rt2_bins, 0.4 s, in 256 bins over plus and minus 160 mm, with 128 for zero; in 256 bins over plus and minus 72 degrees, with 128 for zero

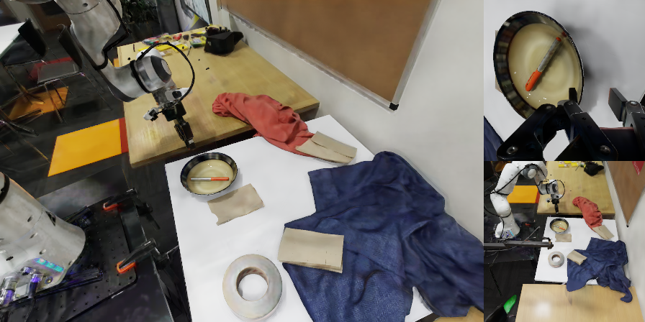R 448 201 93, 2 -53 -85, -4 85 -53, 43. Camera 299 -502 683, 32 63 -71, 85 -52 -9

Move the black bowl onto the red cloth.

0 129 123 122 128 128 128 133
